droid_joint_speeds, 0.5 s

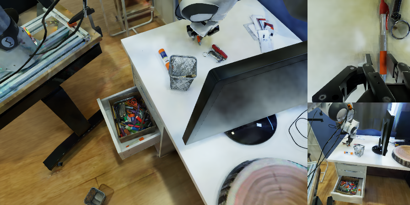R joints 25 66 32 -80 -13 138 95, 402 589 19, -28 22 -93, 69 72 -3, 30. Camera 692 -46 666, -30 35 -89, 75 66 0

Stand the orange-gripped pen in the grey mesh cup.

[0.00, 0.00, 0.00, 0.00, 0.01, 0.01, 0.00, 1.00]
